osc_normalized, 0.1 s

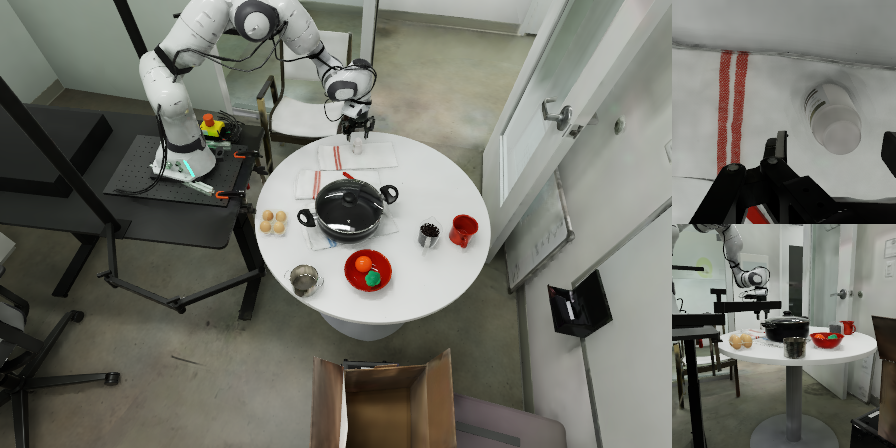R 583 274 82, 0 -1 -100, 95 32 -1, 65. Camera 607 -929 1171, -5 57 -82, 99 10 1

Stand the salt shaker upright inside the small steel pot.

[-0.007, -0.003, -0.017, 0.000, 0.000, 0.000, -0.53]
